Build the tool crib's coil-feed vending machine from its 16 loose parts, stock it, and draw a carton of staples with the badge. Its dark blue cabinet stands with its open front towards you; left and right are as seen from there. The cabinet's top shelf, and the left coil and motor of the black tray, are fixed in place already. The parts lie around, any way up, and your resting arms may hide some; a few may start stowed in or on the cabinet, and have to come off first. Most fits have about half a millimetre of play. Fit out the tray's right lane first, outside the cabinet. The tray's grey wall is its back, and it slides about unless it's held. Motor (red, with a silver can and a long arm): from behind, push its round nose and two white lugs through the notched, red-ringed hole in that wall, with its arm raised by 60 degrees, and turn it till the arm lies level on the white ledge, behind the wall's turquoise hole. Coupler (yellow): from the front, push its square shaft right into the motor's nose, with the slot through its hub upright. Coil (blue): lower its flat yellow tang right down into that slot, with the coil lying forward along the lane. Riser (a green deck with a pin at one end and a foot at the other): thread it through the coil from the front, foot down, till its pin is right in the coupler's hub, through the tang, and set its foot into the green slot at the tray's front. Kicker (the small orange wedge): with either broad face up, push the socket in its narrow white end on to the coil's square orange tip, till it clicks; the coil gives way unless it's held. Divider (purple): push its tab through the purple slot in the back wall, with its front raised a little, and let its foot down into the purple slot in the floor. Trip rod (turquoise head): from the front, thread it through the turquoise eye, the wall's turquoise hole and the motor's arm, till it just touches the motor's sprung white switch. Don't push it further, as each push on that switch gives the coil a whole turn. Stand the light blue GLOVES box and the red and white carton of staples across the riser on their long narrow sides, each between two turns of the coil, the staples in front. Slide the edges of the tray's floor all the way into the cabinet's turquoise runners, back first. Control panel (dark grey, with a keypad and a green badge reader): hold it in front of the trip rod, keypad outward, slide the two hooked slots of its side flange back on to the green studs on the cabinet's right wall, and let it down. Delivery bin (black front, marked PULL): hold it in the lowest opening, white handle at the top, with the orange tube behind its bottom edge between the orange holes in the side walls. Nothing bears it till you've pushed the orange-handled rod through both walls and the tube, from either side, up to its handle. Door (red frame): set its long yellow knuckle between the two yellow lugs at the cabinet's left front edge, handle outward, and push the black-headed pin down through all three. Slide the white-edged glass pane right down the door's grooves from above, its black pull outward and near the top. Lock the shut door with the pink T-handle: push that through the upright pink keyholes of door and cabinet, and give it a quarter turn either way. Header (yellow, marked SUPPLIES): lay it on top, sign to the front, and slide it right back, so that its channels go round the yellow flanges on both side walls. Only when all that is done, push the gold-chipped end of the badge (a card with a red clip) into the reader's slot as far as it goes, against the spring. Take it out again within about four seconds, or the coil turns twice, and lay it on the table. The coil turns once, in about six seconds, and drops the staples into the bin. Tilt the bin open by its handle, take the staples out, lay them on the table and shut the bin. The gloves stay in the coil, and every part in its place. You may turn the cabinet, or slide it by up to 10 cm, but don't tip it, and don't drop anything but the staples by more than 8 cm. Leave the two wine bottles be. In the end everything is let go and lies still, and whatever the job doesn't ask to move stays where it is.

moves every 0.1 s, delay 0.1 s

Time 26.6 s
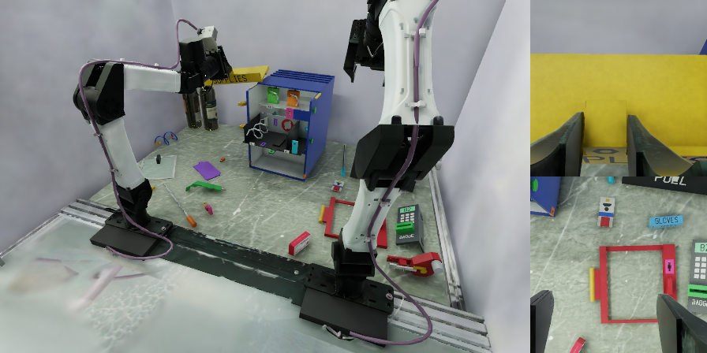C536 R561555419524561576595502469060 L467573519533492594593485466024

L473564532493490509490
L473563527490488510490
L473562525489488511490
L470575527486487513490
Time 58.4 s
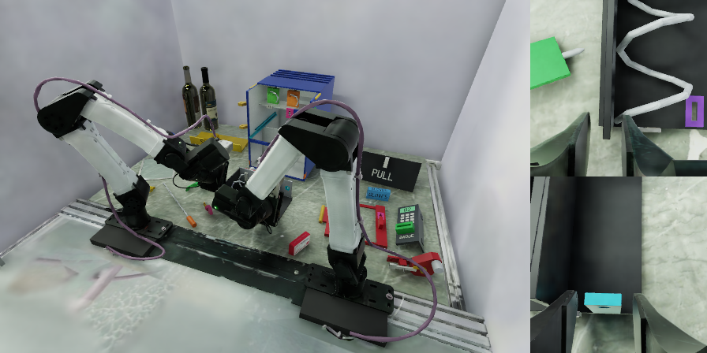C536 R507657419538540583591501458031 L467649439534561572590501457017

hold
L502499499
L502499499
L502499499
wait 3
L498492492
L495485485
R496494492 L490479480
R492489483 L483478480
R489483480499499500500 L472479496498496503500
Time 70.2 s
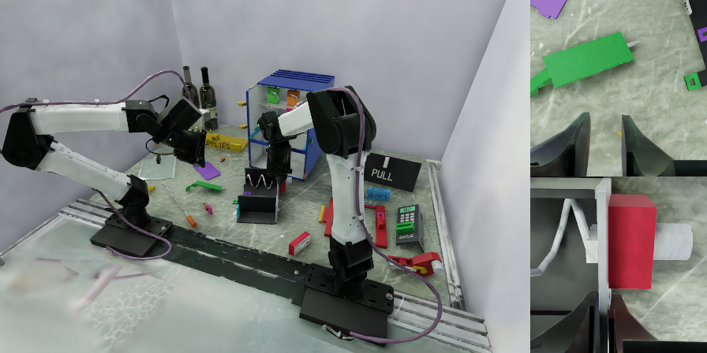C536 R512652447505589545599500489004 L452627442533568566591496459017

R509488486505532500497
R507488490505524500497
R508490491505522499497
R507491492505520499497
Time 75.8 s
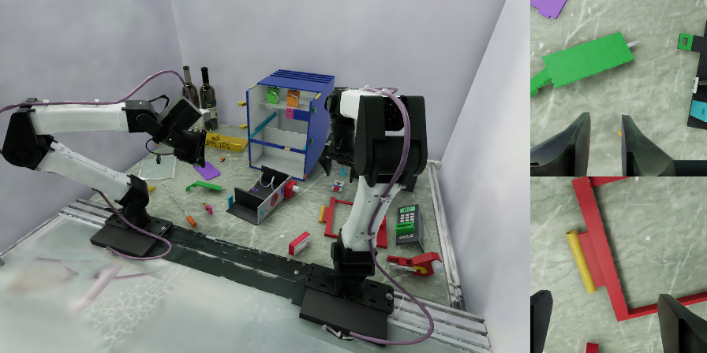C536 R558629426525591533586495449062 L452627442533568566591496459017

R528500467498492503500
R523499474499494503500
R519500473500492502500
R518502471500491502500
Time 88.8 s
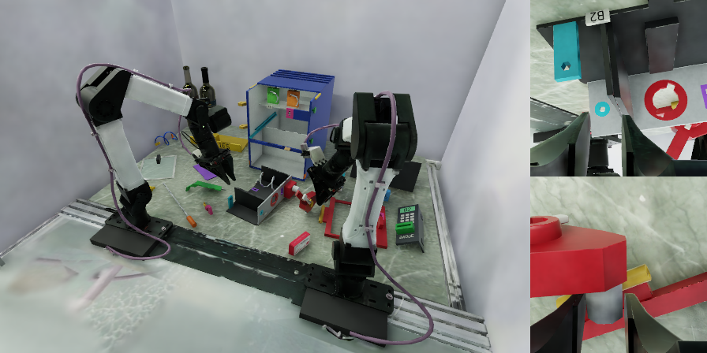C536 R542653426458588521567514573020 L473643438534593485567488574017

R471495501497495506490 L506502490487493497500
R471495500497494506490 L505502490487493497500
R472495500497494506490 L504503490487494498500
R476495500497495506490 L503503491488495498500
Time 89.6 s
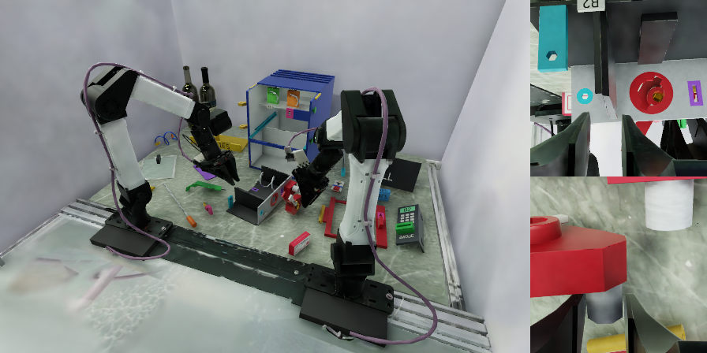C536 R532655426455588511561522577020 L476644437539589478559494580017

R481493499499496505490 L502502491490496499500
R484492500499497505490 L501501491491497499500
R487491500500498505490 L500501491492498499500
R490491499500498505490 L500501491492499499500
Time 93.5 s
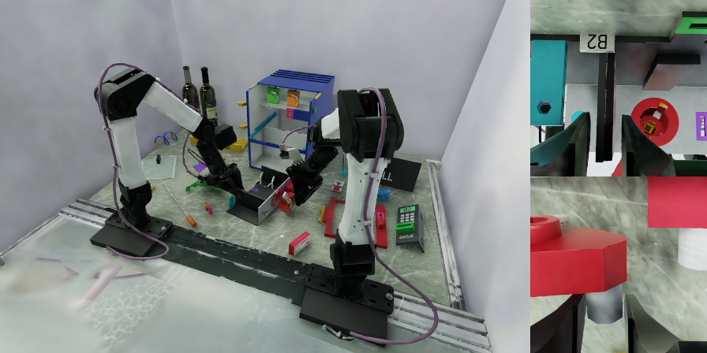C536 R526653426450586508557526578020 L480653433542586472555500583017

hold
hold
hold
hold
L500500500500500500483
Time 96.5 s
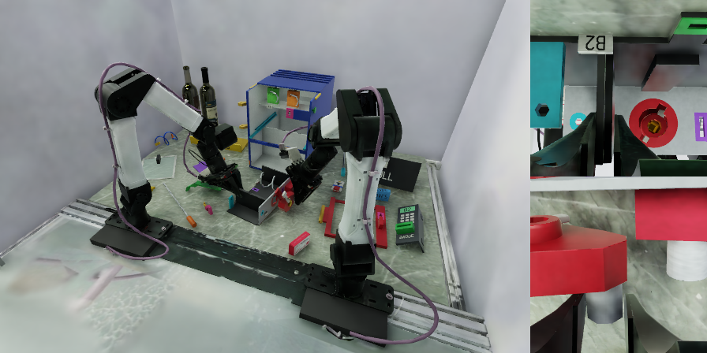C536 R526654428450586509557525578020 L480654434542587473555499584008

R492503502 L500503500
R495502500 L500503500
R496502499 L500503500
R496502499 L500503500
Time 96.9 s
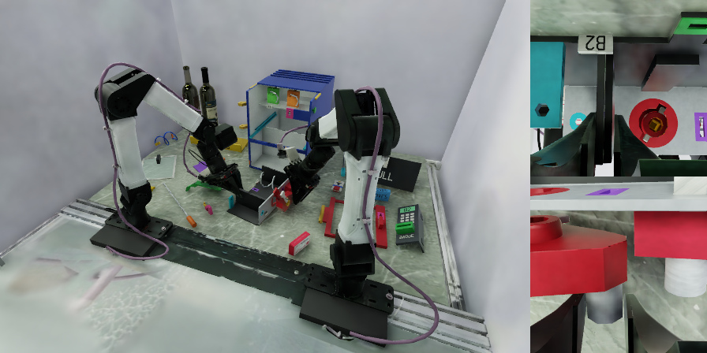C536 R525654429450586509557525579020 L480654434542587473555499584008

R496502499 L500503500
R496502499 L500503500
R497501499 L500503500
R498500499 L500503500
L500503500
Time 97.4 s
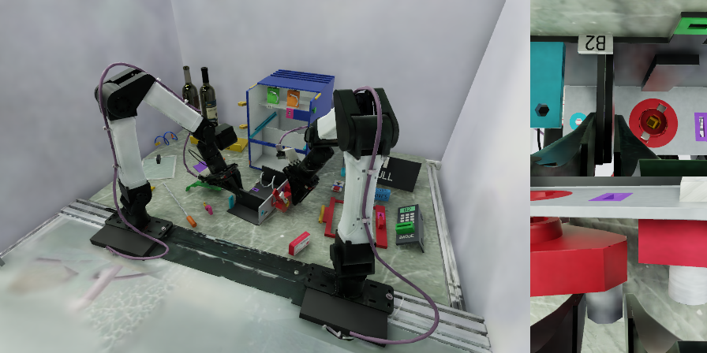C536 R524655429450586508556525579020 L480654434542587473555499584008

L500503500
R496500501 L500503500
R493500502 L500503500
R493500503 L500503500
R495499502 L500503500
R498499501 L500503500
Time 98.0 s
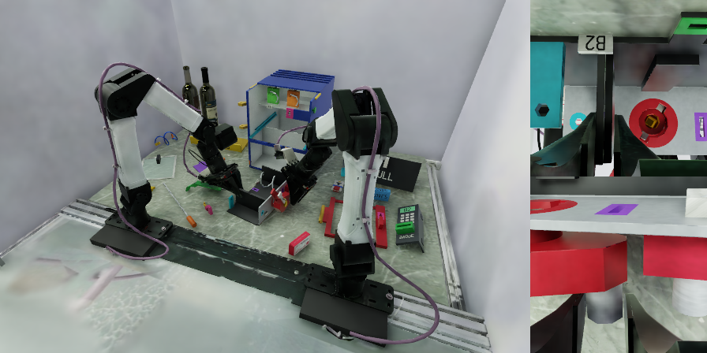C536 R522655429450586508555525579020 L480654434542587473555499584008

L500503500
L500503500
L500503500
L500503500
L499503500
L500503500
L500503500
R500499500 L500503500
L500503500
L500503500
L500503500
L500503500
L500503500
L500503500
L499503500
L500503500
R499499501500499500490 L500503500
R497499503 L500503500
R497500502 L500503500
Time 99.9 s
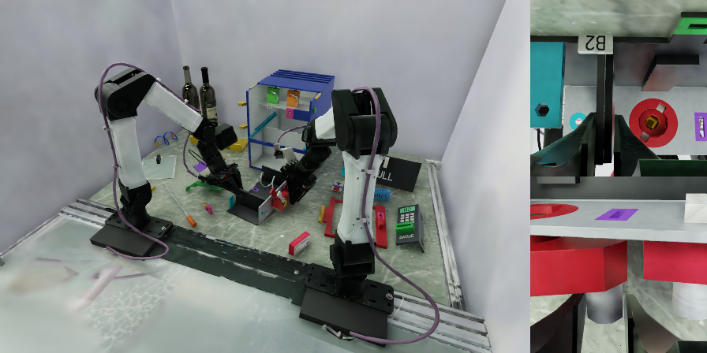C536 R522655430449586508556526579020 L480654434542587473555499584008

R498501501 L499503500
R498501501 L499503499
R498501501 L499503499
R498502501 L499503500
R498502501 L499503500
R498502501 L499503499
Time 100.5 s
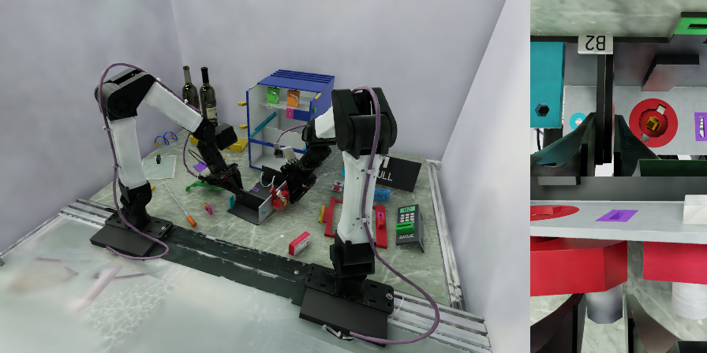C536 R522655430449586508556526579020 L481654434542587473555499584008

R498501501 L499503499
L499503500
L499503499
L499503499
L499503500
R498501501 L499503500
R497501502 L499503500
R495501503 L499503499
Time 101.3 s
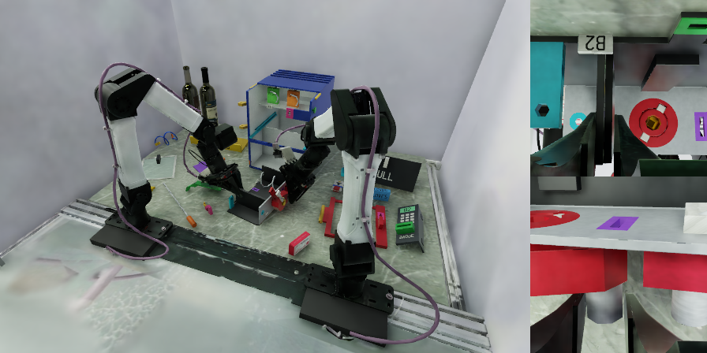C536 R521655430449586507555526580020 L481654434542587473555499584008

R495500503 L499503499
R497500502 L499503500
L499503500
L499503500
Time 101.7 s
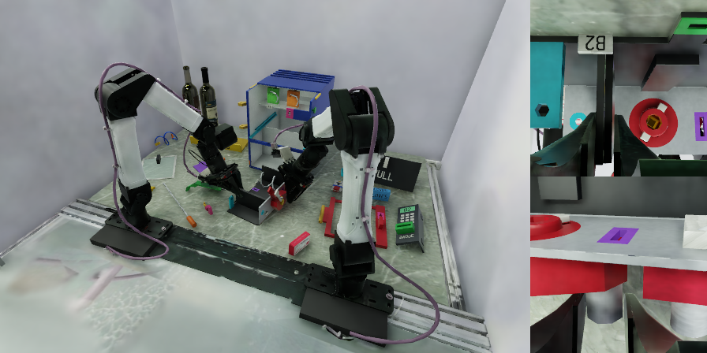C536 R520655431449586507555526580020 L481654434542587473555499584008

L499503499
L499503500
L499503500
L499503500
L499503499
R499497501507500495490 L499503500
R499495501513500491490 L499503499
R500493500520500487490 L499503499
R499491500524500486490 L499503499
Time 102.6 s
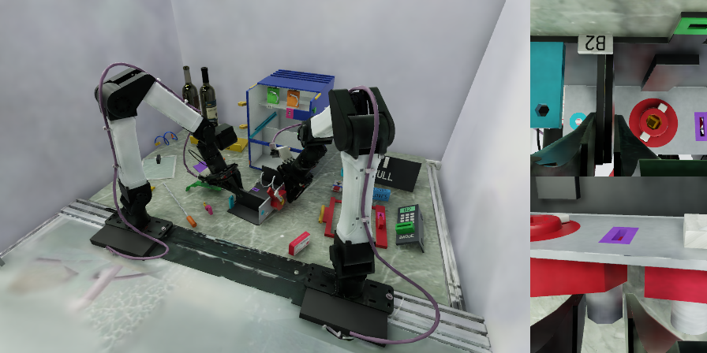C536 R520654431453588511555520581020 L481654434542587473555499584008

R499491500524501486490 L499503500
R499492499524501486490 L499503500
R498492499524501487490 L499503500
R498492499524501487490 L499503500
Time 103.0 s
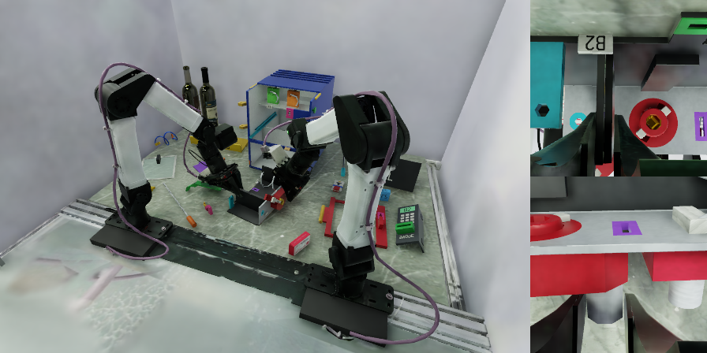C536 R520652431467589531556492583020 L481654434542586473555499584008

R498492498524501487490 L499503500
R498492498524501487490 L499503500
R497492498524501487490 L499503500
R497493498524501488490 L499503500
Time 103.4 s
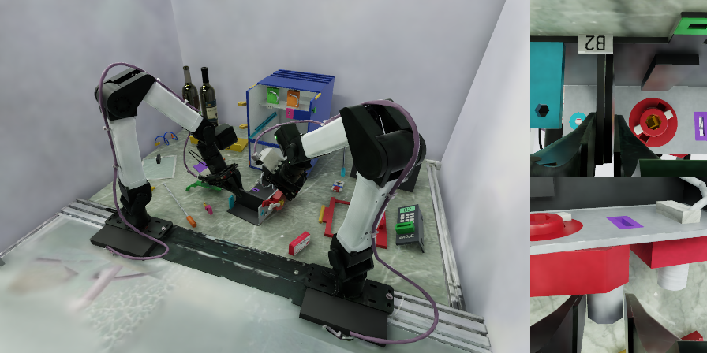C536 R520650430481584550552465578020 L480654433542586473555499583008

R497493498524501488490 L500503500
R497493497525500488490 L500503501
R496493497525500488490 L499503501
R496494497525499488490 L499503501
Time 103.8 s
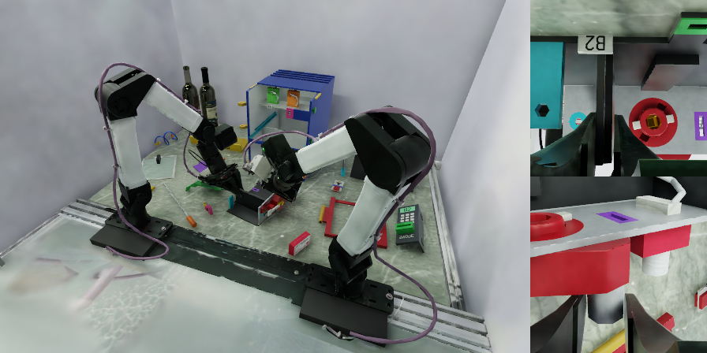C536 R519648428493573568545442568020 L480654433543586473555499583008

R497495498518499492490 L499503501
R498497500512499497490 L500503501
R499499501506499500490 L500503501
R499499501505499500490 L500503501
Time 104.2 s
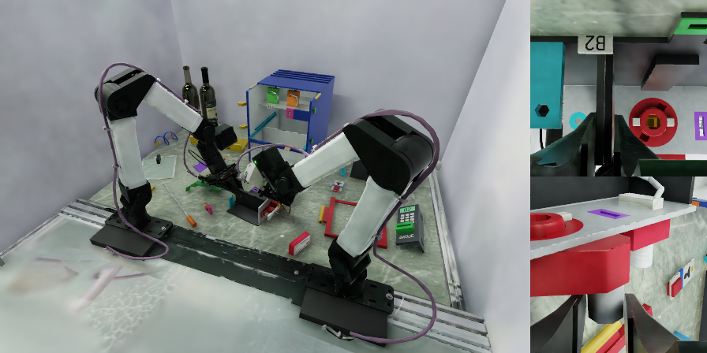C536 R518647427499563578539429558020 L480654433543586473556499583008

R499499501505499500490 L500503501
R498499501505499500490 L500503501
R499499501504499501490 L500503501
R499499501504499501490 L500503501
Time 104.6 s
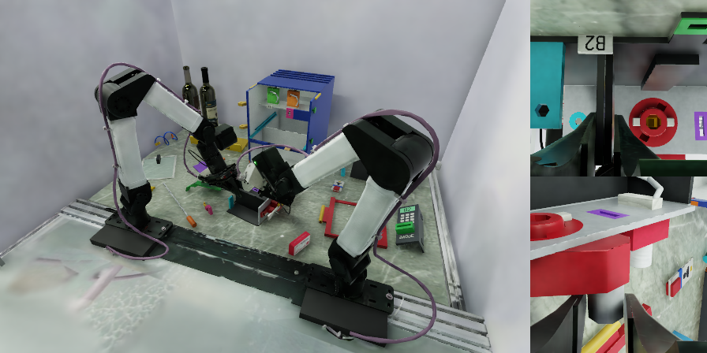C536 R518647427500563578539428558020 L480654433543586473556499583008

R498499501504498501490 L500503501
R498499501504498501514 L500503501
R498499501504499501512 L500503501
R499499501503499501511 L500503501
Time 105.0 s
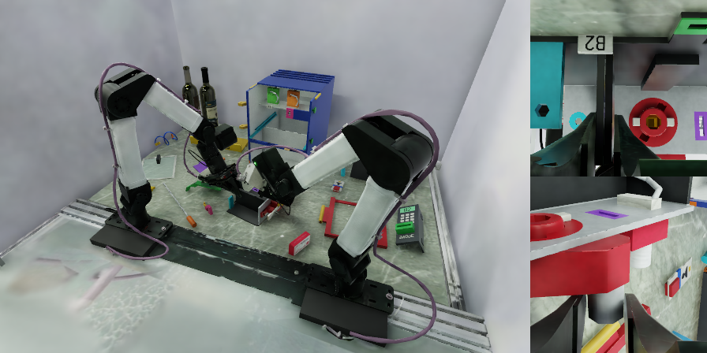C536 R517647427498562579539428557025 L480654433543586473556499583008

R505500500 L500503501
R506500501 L500503501
R506499501 L500503501
R505499501 L500503501
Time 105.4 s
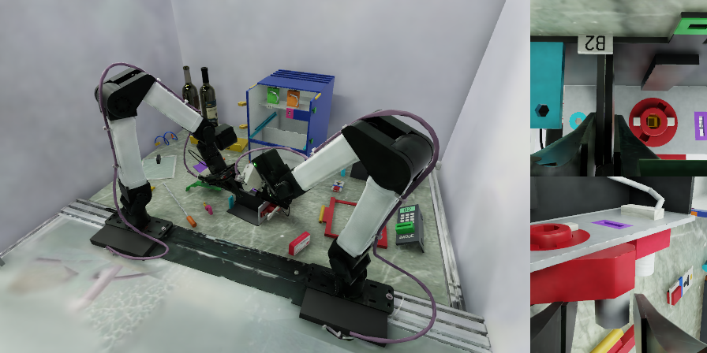C536 R516647427496560580539428557031 L480654433543586473556499583008

R505499501 L500503501
R505499501 L500503501
R504499501 L500503501
R503499500 L500503501
R503499500 L499503501
R503499500 L500503501
R503499500 L500503501
R503499500 L500503501
R503499500 L500503501
R502499500 L499503501
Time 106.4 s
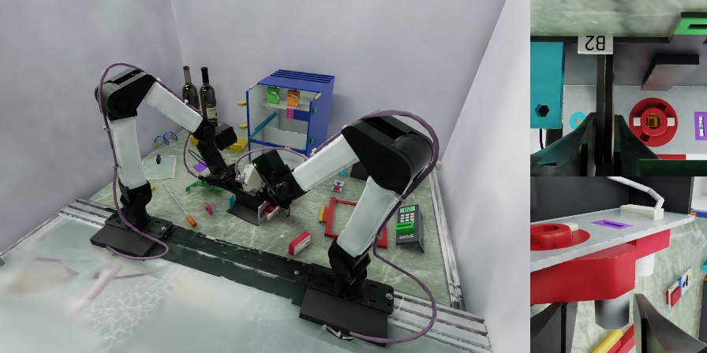C536 R516647427496560580538427557031 L480654433543586473556499583008

R502499500 L499503501
L500503501
L499503501
L499503501
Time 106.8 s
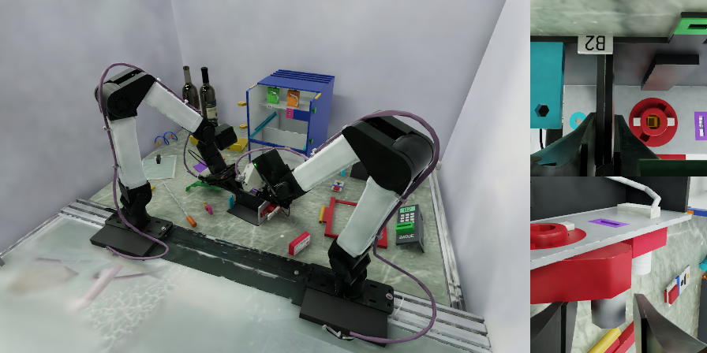C536 R517646428497560580539427556031 L480654433543586473556499583008

L499503501
L500503501
L500502501500499500514
L500501500500500500512
L500501500500500500511
L500497500
L501496500
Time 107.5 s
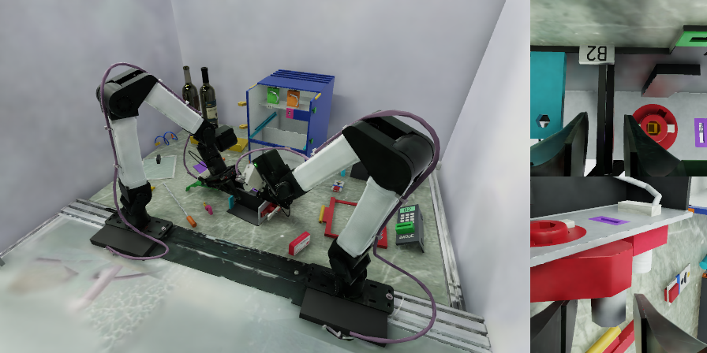C536 R517647427497560580538427556031 L480655433542587473555499583020

L501496500
L500496500
L500496500
L500496500
L500496499
L500496500
L500496500
L500496500
L500496500
L501496500
L502496501
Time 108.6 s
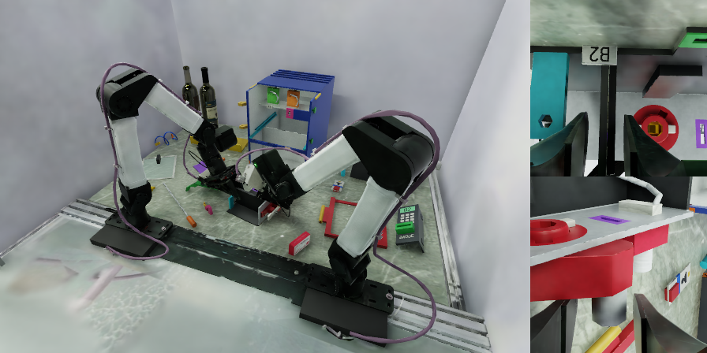C536 R517647427497560580538427556031 L480655433542587472555500583020

L502496501
L502496501
L502497501
L502498501
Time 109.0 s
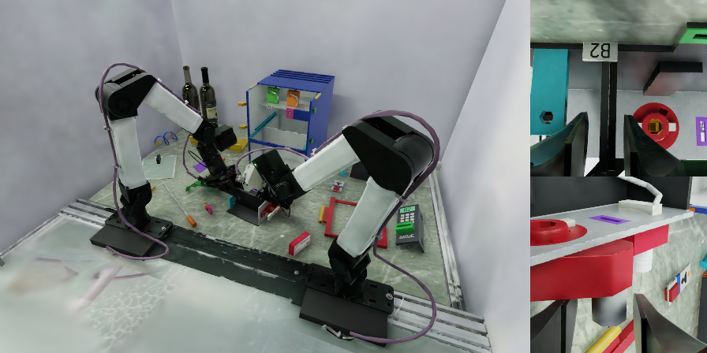C536 R517647427497560580538427556031 L480654433542587473555500583020

L502499501
hold
hold
hold
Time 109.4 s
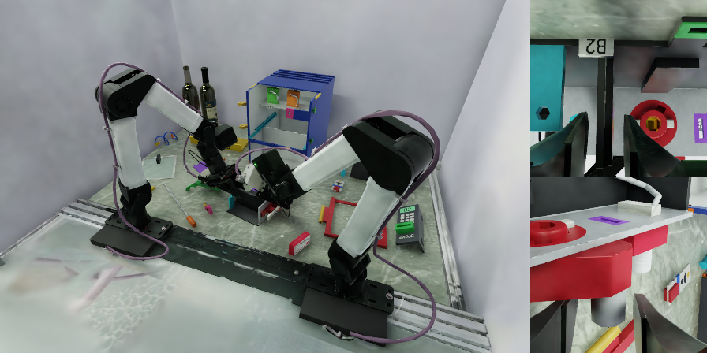C536 R517647427497560580538427556031 L480654433542586473555499583020

R500493492 L496490502
R500486485 L492480505
R501481478 L487472508
R500480473 L482469509501501500500
R502490478 L469482506505507504500
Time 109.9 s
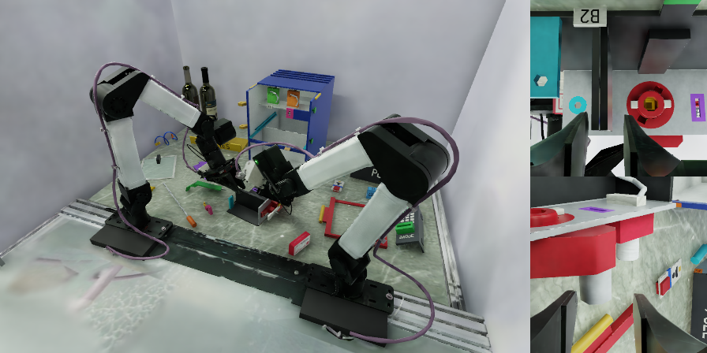C536 R517641425496558581539426555031 L480648435544586474556496583020

R505500485497502497500 L459495502508513506500
R506507491497502497500 L452505501512517509500
R504507494497502498500 L448510503515519510500
R502506495 L446511502517521510534
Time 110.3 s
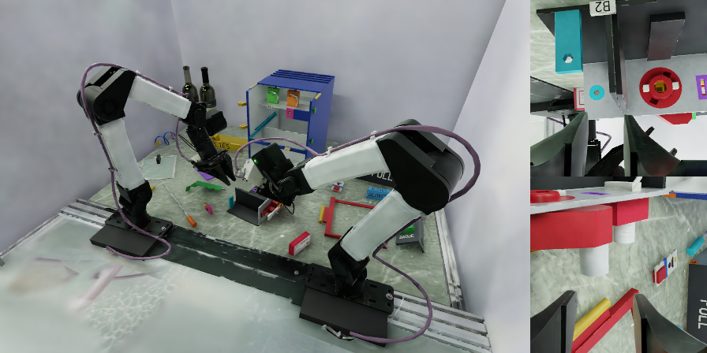C536 R517638421496559581538426556031 L471643437540589478564490576020

R501505496 L444513501517522511534
R500504497 L442516499516522512525
R499503498 L442517499516523512500
R499503499 L442517500516523512500
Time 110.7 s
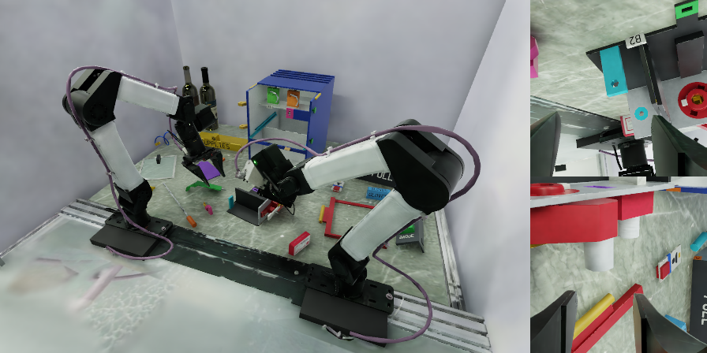C536 R518639420497560580539427556031 L459643439533594488578481560054

R500502499 L442516501516523512500
L443516501516523512500
L443516500516523512500
L444516500516523513500
